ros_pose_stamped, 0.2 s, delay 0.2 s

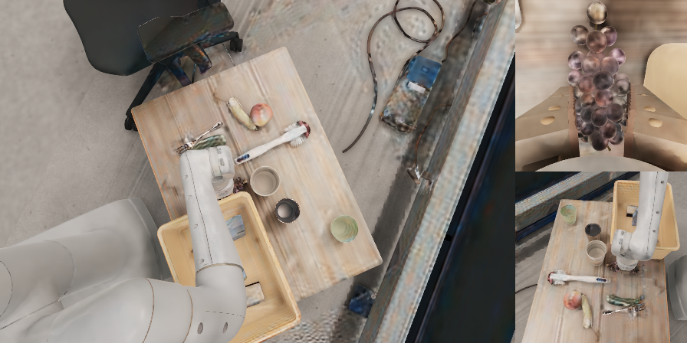R 478 16 21, -6 -17 -98, -1 -98 17, 52. Camera 543 -81 1085, 6 10 -99, 91 -42 1
pose: {position: {x: 0.4779, y: 0.0164, z: 0.0212}, orientation: {x: 0.996, y: -0.010, z: -0.029, w: 0.087}}
gripper: {position: 0.0517}

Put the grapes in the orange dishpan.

pose: {position: {x: 0.4773, y: 0.0301, z: 0.0555}, orientation: {x: 0.996, y: -0.009, z: -0.031, w: 0.086}}
gripper: {position: 0.0111}
